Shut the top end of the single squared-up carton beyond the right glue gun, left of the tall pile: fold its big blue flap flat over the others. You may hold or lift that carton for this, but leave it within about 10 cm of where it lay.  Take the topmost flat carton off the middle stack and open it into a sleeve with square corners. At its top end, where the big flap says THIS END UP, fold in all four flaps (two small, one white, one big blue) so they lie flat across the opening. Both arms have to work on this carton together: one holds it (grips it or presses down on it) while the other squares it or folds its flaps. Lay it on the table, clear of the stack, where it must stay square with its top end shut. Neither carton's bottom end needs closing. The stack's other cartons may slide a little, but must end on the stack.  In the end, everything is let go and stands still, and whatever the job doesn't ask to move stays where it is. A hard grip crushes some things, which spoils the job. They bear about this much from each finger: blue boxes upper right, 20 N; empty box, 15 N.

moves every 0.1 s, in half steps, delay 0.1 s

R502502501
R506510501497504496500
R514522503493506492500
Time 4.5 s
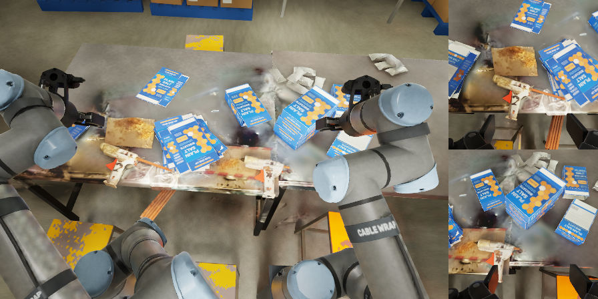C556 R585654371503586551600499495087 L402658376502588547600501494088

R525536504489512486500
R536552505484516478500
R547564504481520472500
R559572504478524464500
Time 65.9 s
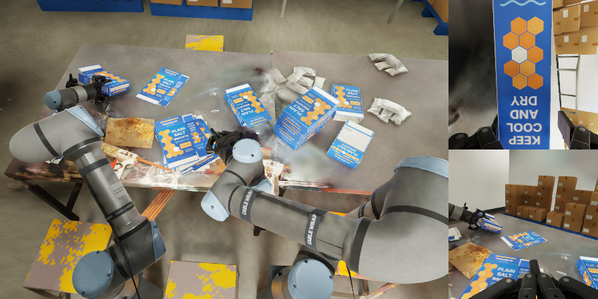C556 R493695402453522586587492549000 L361742507542547577523412541070

L495522493
L493534487
L490544484
L490552481
L490552484
L487540477
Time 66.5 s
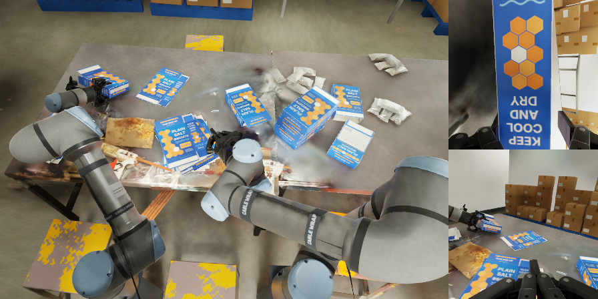C556 R493695402453522586587492549000 L360746506542547578524412541070

L484530469
L481522463
L476516458
L476506456
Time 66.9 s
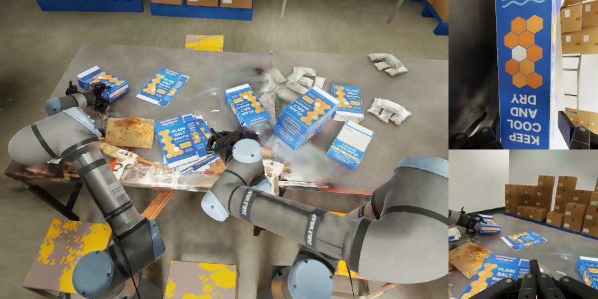C556 R493695402453522586587492549000 L359749503542547577523412541070

L474502455
L474502455
L480502465
L479466462500500500518
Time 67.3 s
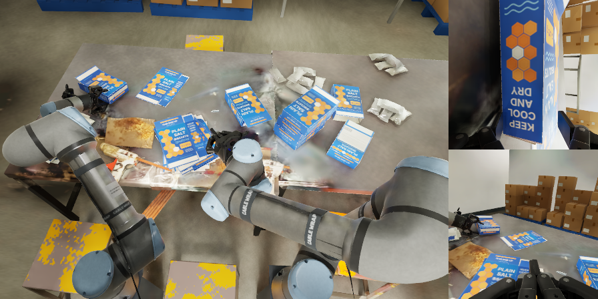C556 R493695402453522586587492549000 L356750498542547577523412541070

L476432458500500500518
L472398449500500500518
L469378443500500500518
L476402456500498500510
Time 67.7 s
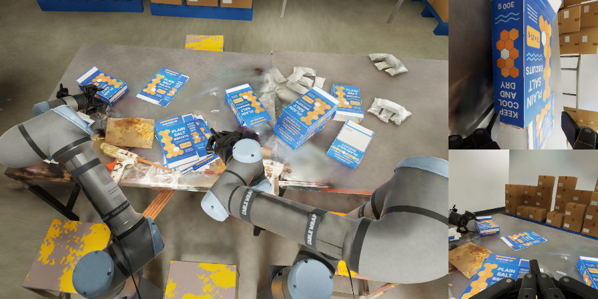C556 R493695402453522586587492549000 L353741492543547577524412541088

L483432468
L490462481
L494482490
L497492494
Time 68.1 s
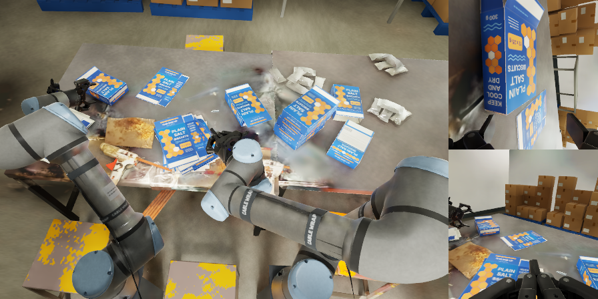C556 R493695402453522586587492549000 L351733488542547578523412541088

hold
hold
L499504502
L501504503
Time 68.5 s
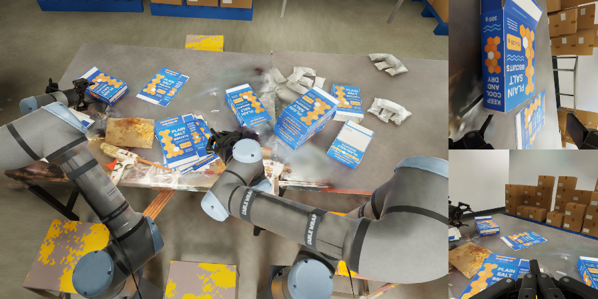C556 R493695402453522586587492549000 L351732488542547578523412541088

L501504503
L501504503
L501504503
L501504503
L502504501
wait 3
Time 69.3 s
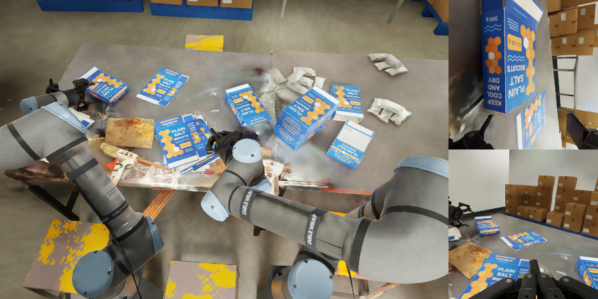C556 R493695402453522586587492549000 L351732488542547578523412541088

hold
R500502504499502497500
R501504516497502494500
R500510534493506487500
R500516556488508480500
R501526580483512473500
R507536603476516465500
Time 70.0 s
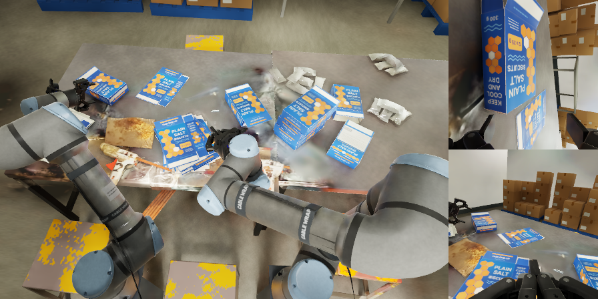C556 R493696406457527586587489547000 L351733488542547578523412541088

R518546622469518459500
R532558638465522455500
R549570649460524452500
R566582654453526451500
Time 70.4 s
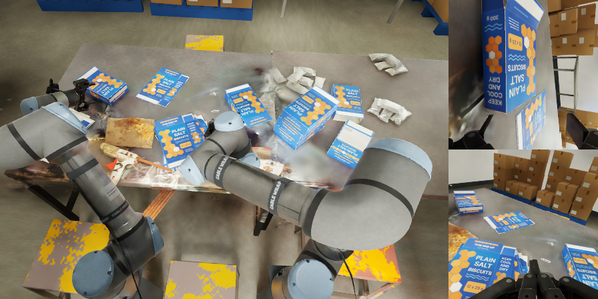C556 R494701419468542585588481543000 L351733488542547578523412541088

R586594655449526451500
R607602650444528451500
R626610640442528452500
R644614627440528455500
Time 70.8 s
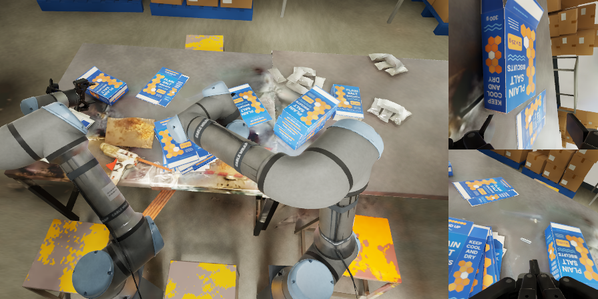C556 R503711438488563577588471538000 L351733488542547578523412541088

R656614608441528458500
R663612589441526462500
R664608570443524466500
R658600551445522471500
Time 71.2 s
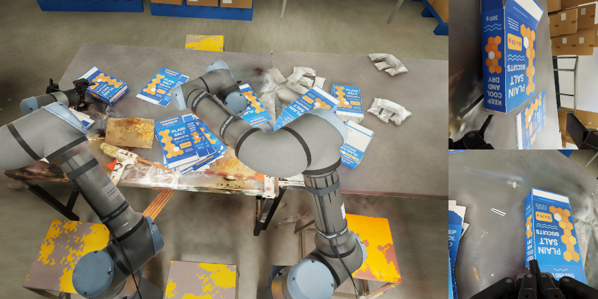C556 R523726453511582556586464536000 L351732488542547578523412541088

R646590535450520474500
R630578523456518480500
R606562512465516484500
R579546505474512489500
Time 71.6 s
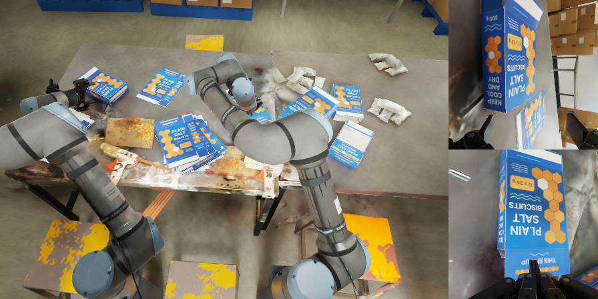C556 R539735457522589540585462536000 L351732488542547578523412541088

R551530502483508493500
R530518500490504497500
R516510499495502497500
R507506499
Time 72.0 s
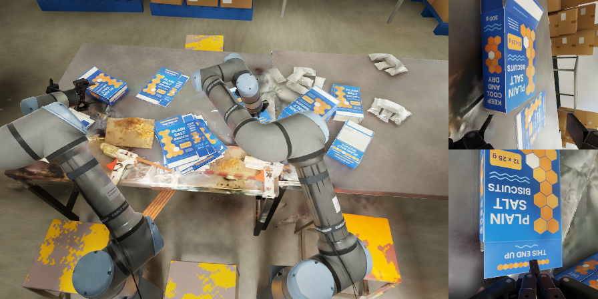C556 R546740457527591531585463536000 L351732488542547578523412541088

R503504499
R503504499
hold
hold
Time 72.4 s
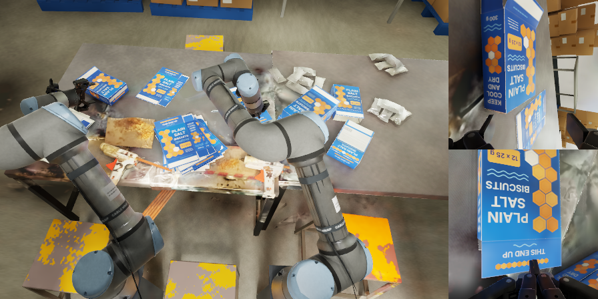C556 R547740457528591530585462536000 L351732488542547578523412541088

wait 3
R500512500
R499524497
R500534496
R501542494
R501546494
R501548494
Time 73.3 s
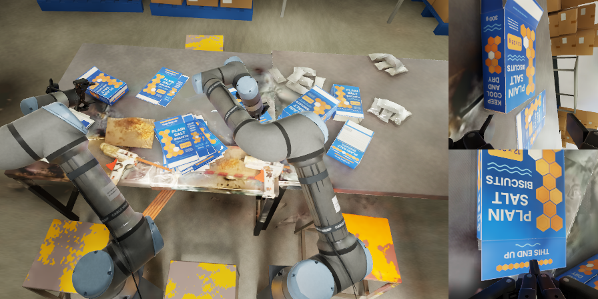C556 R547744457528591530585462536000 L351732488542547578523412541088

R501548494499502502500
R497546501
R495546509
R493542514
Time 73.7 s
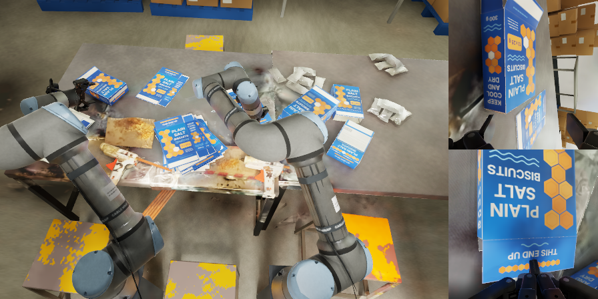C556 R547750456528591530585462536000 L351732488542547578523412541088

R489532526
R485524533
R482518538
R485512533
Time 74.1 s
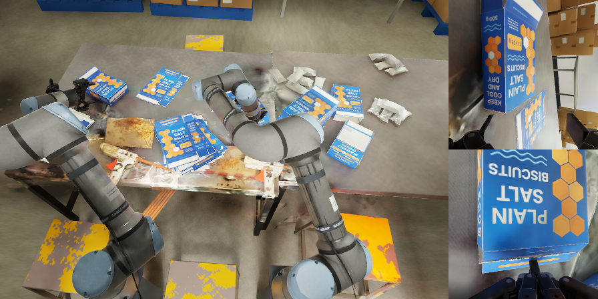C556 R546754459527591530586463536000 L351732488542547578523412541088

R490506524
R493504514
R501492498
R506482485
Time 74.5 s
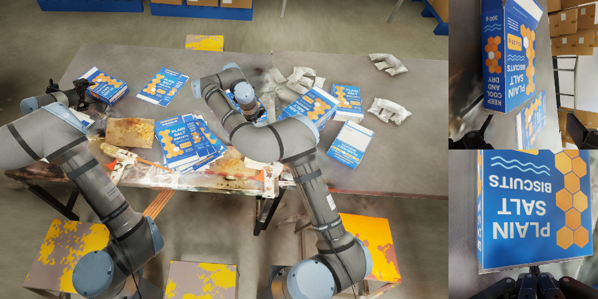C556 R545755462527591530586463536000 L351732488542547578523412541088

R511452474500500500540
R513422466502500501540
R516396461502500501540
R517384459502500501540
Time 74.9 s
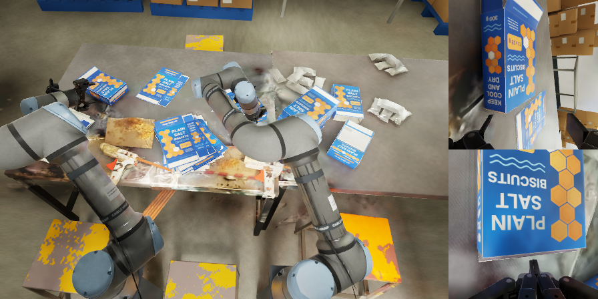C556 R546750459527591530586463536014 L351732488542547578523412541088

R516376456502500501540
R516372456500500500540
R513400466500500500540
R508430475500500500540
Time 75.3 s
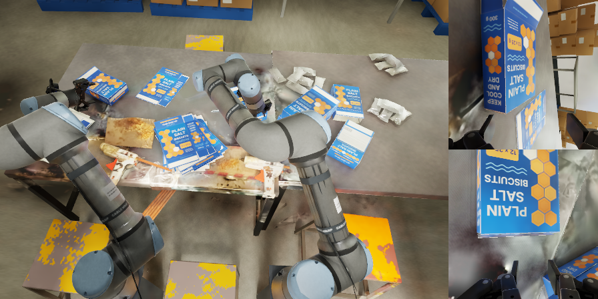C556 R548736454527591530586463536051 L351732488542547578523412541088

R504458484500500500537
R502476492502500501521
R500486496502500501510
R499490497502500501508
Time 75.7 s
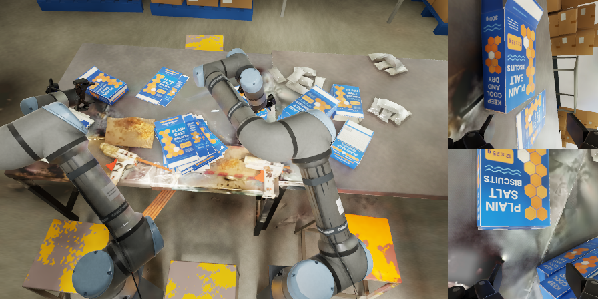C556 R549731453527592530586463536086 L351732488542547578523412541088

R498494499
R498496499
hold
hold
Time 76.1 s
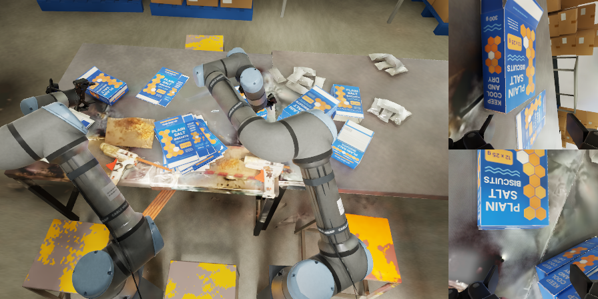C556 R549730452527591530586463536088 L351732488542547578523412541088

hold
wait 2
R498514504500500500460
R496524507498500499460
R496536512498500499460
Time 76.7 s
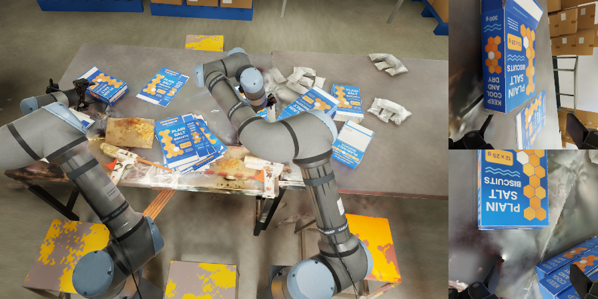C556 R549730452527591530586463535088 L351732488542547578523412541088

R494544515
R494548515500500500460
R493550517500500500460
R493550517500500500460
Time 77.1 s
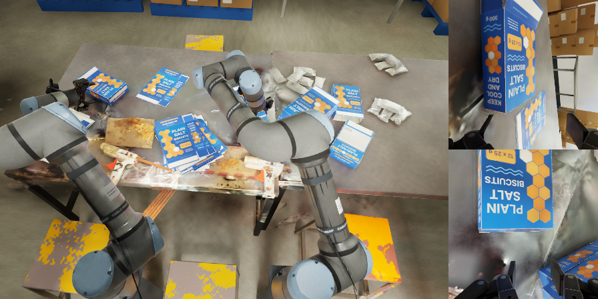C556 R548735454527591530586463536048 L351732488542547578523412541088

R495544513500500500460
R495544513500500500464
R495544513500500500479
R494546515500500500490
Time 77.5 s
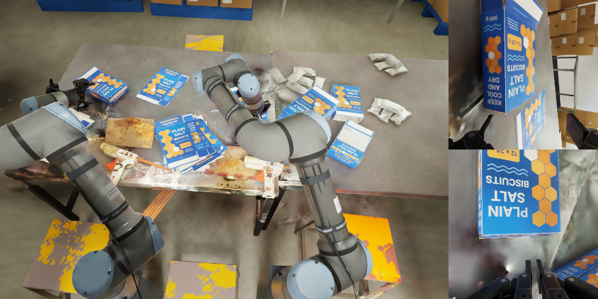C556 R547740456527591530586463536008 L351732488542547578523412541088

R494548515498500499493
R494550515
R494550515
R494552515
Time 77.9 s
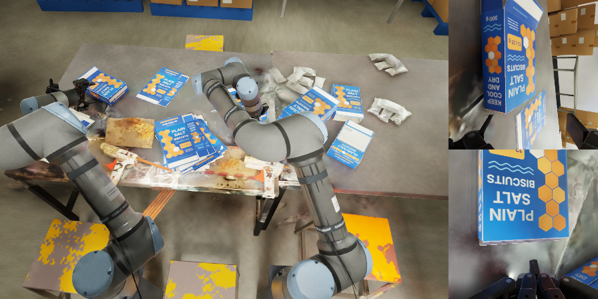C556 R546746458527591530586463536001 L351732488542547578523412541088

R495544513
R493544517
R493542519
R493536517
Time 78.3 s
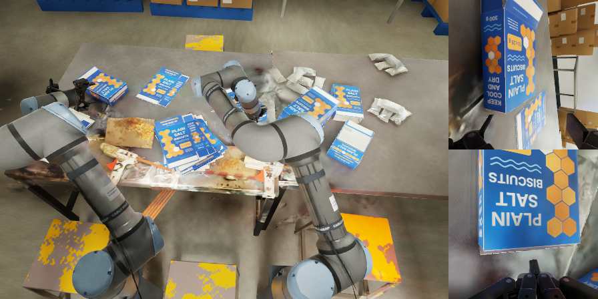C556 R546751459527591530586463536001 L351732488542547578523412541088

R493528517
R493520517
R494514515
R495510513
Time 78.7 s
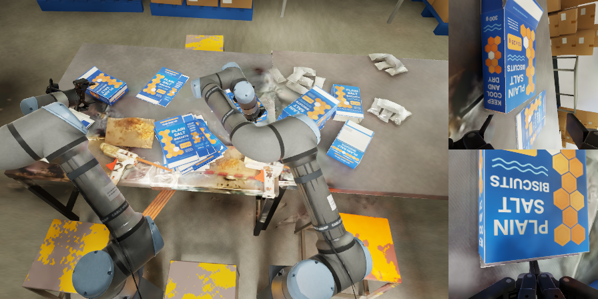C556 R545754462527591530586463536001 L351732488542547578523412541088

R498506508
R500506504
R501504503
R502504501
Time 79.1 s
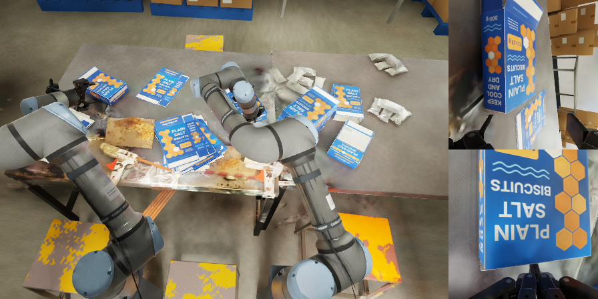C556 R544754463527591530586463536001 L351732488542547578523412541088

R506496492
R509486482
R515456472500500500540
R516424465502500501540
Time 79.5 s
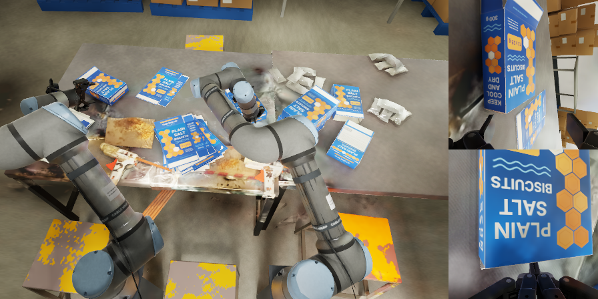C556 R545754461527592529586463536001 L351732488542547578523412541088

R518402462502500501540
R519388460502500501540
R518380457500500500540
R519376456500500500540
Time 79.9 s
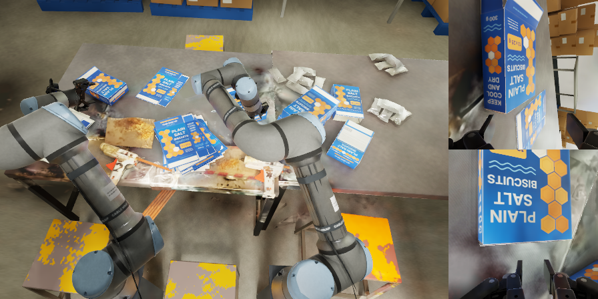C556 R547742457527591530586463536041 L351732488542547578523412541088

R513404466500500500540
R510434476500500500540
R505460487500500500536
R502478492500500500521
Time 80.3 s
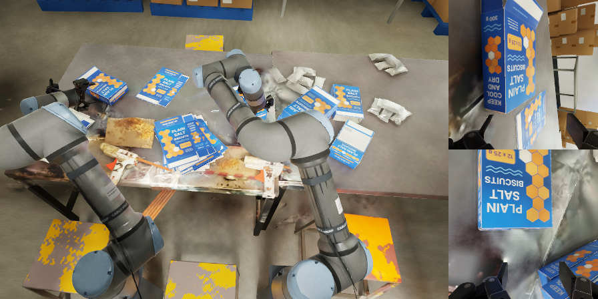C556 R548732453527591530586463536079 L351732488542547578523412541088

R502488496500500500509
R501494498500500500507
hold
hold
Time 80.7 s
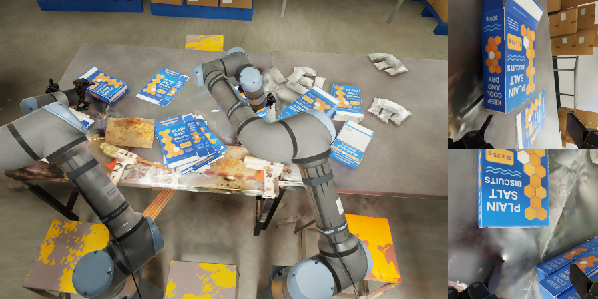C556 R549730453527592530586463536088 L351732488542547578523412541088

hold
hold
hold
hold
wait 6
